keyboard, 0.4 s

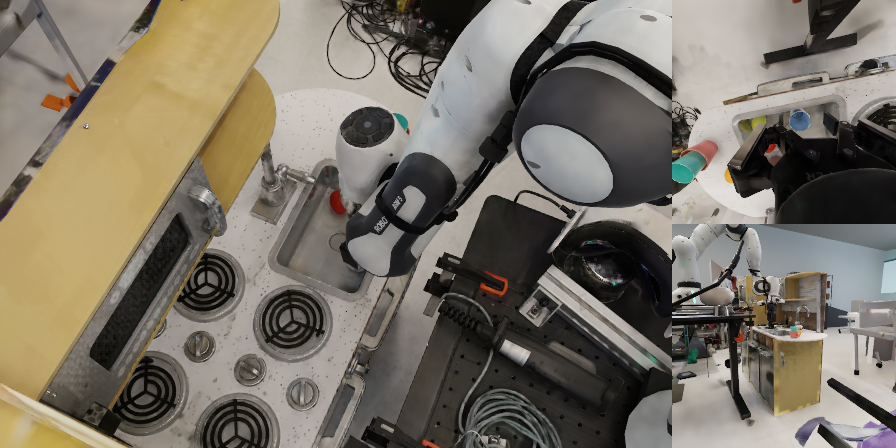R 62 995 458, 7 100 -3, -54 1 -84, 69. Camera 1045, 0 89 45, 100 0 0

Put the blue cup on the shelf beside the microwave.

> a1 f10 w1 x1
